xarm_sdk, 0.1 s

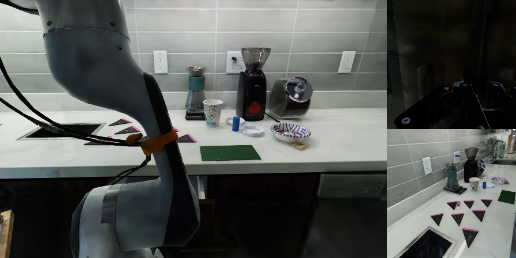R 406 -16 -119, 44 69 -57, 30 48 82, 17. Camera 261 -426 351, 53 76 -38, 82 -58 0
arm.set_servo_cartesian([405.7, -16.4, -118.7, 124.6, 0.3, 147.6])
arm.set_gripper_position(162)

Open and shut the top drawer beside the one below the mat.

arm.set_servo_cartesian([432.1, 25.2, -118.6, 125.1, -0.1, 146.7])
arm.set_gripper_position(0)
